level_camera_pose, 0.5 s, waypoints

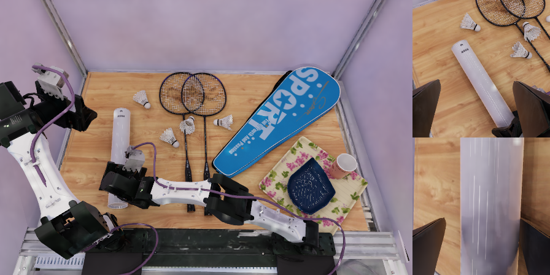R -315 939 363, -51 57 64, 80 59 10, 87. L -357 650 475, 39 44 81, 91 -2 -42, 87. Camera 982, 0 86 50, 100 -1 0
R421735341449557564580559510087 L411663369539544581591498458087

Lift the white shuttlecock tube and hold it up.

R422737341450560562581557511087 L411663369539544581590499457087
